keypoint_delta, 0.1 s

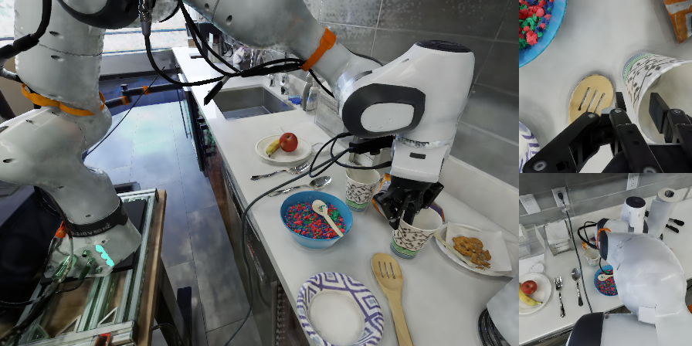R 291 398 391, 12 99 2, 97 -12 22, 30. Camera 506, -2 56 83, 100 3 0

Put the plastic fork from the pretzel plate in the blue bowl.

R500501500504499502496500500
